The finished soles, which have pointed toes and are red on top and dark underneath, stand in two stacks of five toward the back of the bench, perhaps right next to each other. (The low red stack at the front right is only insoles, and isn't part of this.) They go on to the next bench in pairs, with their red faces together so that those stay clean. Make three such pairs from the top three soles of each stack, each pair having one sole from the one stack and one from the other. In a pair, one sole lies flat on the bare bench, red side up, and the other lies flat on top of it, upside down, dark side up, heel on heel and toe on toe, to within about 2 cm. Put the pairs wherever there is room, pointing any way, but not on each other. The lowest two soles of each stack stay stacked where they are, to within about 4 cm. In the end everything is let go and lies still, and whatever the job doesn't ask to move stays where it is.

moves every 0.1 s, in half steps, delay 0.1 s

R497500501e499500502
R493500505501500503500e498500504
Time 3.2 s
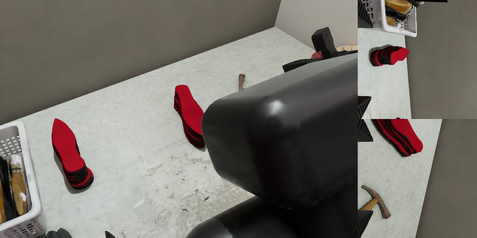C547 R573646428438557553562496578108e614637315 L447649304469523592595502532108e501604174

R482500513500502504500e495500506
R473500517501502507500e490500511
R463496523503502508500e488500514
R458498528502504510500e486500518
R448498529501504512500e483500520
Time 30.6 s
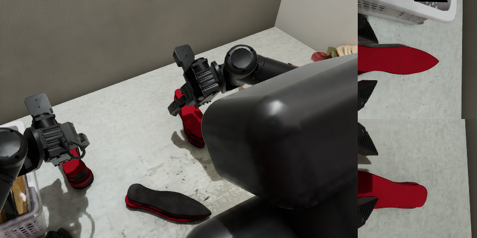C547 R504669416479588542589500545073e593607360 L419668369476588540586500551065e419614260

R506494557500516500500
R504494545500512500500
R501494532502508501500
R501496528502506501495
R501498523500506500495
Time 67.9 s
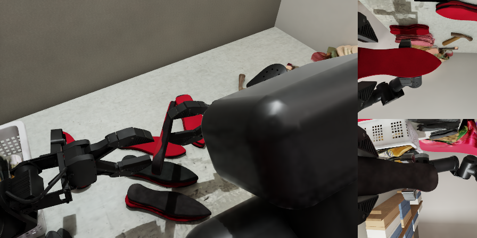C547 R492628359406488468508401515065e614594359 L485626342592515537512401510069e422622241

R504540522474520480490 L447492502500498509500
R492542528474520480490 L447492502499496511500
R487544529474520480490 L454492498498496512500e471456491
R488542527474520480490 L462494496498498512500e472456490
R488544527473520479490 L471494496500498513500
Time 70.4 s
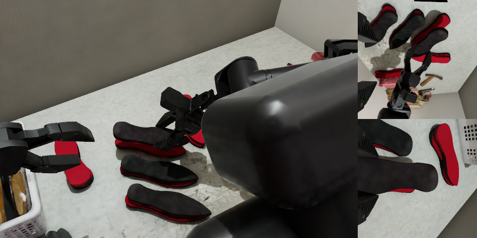C547 R482674389438577517507484598065e600593365 L452620337568558545555419520069e408592230

R492502511489510492490 L490496497501498507500
R496508507485512490490 L492496498
R493504510487512491490 L488496496499498506500
R495500509492508494490 L492496498
R494502508492506494490 L492496498500500504500
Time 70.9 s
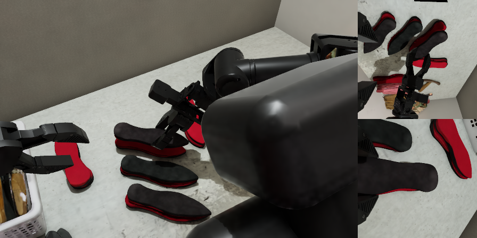C547 R481677390447584513516495599065e591593366 L449619336564562546559422522069e407588228

R496504507490508493490 L490496497500500504500
R495502506492508494490 L490496497500500504500
R495498504 L495496497
R496496503 Le499490497
R499496502
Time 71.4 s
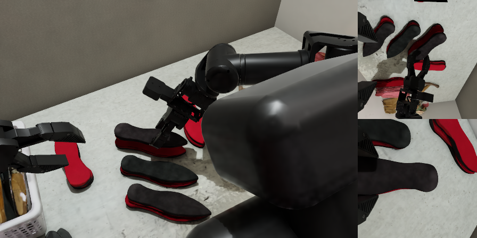C547 R481678391452587511521500598065e586592367 L447619335562564546562424522069e407587228

R497496501
R498496499
hold
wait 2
R499518502
R499536502
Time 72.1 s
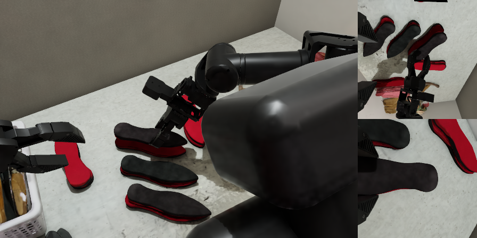C547 R480678392452587511521500598065e586593366 L447618335562564546562424522069e407586228

R502548496
R504550493
R502530496498500499520
R504516497498500499520
R501506498500500500518
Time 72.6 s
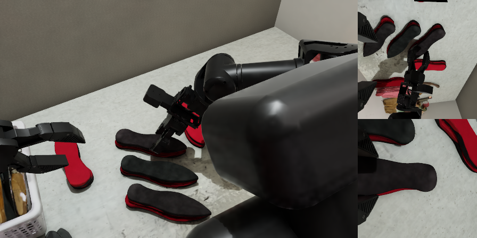C547 R480685392452587510521500598071e585596365 L447618335562564546562424522069e407586228

R501506498500500500508
R502506496
R504506497
R503504499
hold
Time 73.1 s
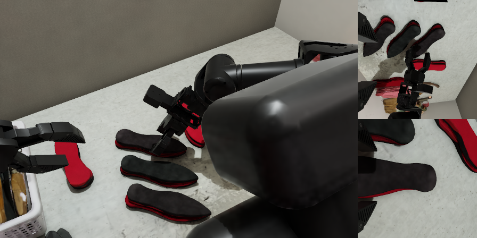C547 R480686392451587510521500598084e585596366 L447618335562564546562424522069e407586228

R501476498
R501448498
R495406504
R496384507
R494394508
R494416508
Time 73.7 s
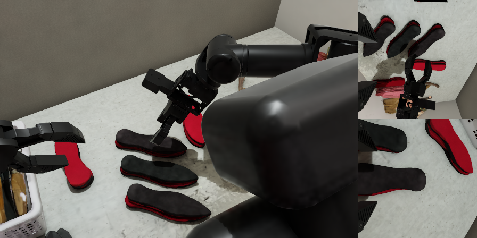C547 R481669391452587510521501598084e587590367 L447618335562564546562424522069e407586228

R497456505
R497480505
R502496501
hold
hold
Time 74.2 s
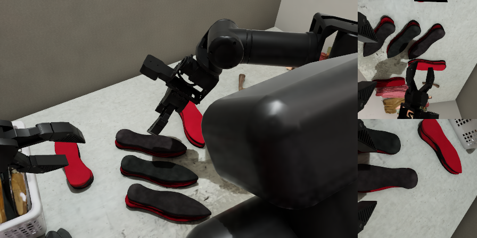C547 R480661392452587510521500598084e587586368 L447618335562564546562424522069e407586228

hold
hold
hold
hold
hold
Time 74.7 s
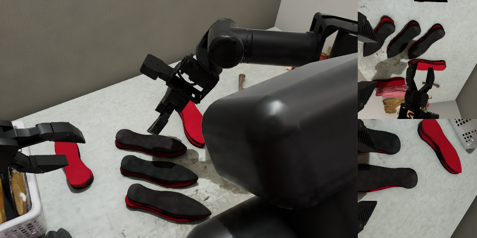C547 R480661392452587510521500598084e587586368 L447618335562564546562424522069e407586228

hold
hold
hold
hold
hold
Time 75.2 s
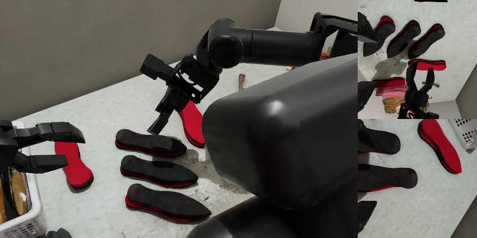C547 R480661392452587510521500598084e587586368 L447618335562564546562424522069e407586228

done
